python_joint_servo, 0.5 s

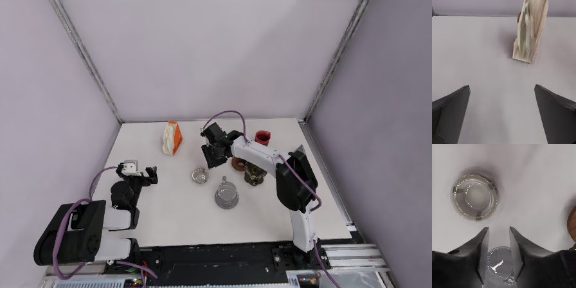R joints 40 117 99 -42 -1 15, 358 17 100, 36 33 -87, 46 -88 -14, 27. L joints 4 81 6 73 6 -1, 341 315 113, 100 -2 -4, -2 -100 3, 86. Camera -118 1 808, 65 0 -76, -2 -100 -1
right.servo_j([0.698, 2.050, 1.720, -0.737, -0.021, 0.260])
right.gripper.move(0.027)
left.servo_j([0.070, 1.420, 0.102, 1.271, 0.099, -0.017])
left.gripper.move(0.086)

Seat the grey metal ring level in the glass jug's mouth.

right.servo_j([0.711, 2.197, 1.764, -0.639, -0.013, 0.269])
right.gripper.move(0.028)
